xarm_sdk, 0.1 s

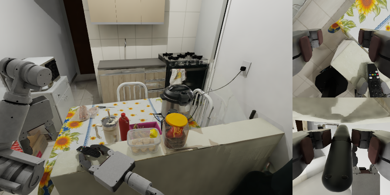R 578 324 36, 54 83 -12, -84 55 4, 46. L 569 543 106, 15 23 -96, 82 -58 -1, 101. Base. Camera 52 0 669, 88 0 -48, 0 -100 0
right.set_servo_cartesian([578.3, 324.0, 36.1, 162.1, 83.0, -140.8])
right.set_gripper_position(385)
left.set_servo_cartesian([569.3, 542.8, 105.9, -179.3, -15.7, 54.6])
left.set_gripper_position(844)
base.move(0.0, 0.0, 0.0)

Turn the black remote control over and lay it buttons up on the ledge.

right.set_servo_cartesian([578.8, 323.4, 26.8, 162.8, 83.0, -140.0])
right.set_gripper_position(380)
left.set_servo_cartesian([569.2, 543.0, 105.7, -179.3, -15.7, 54.7])
left.set_gripper_position(843)
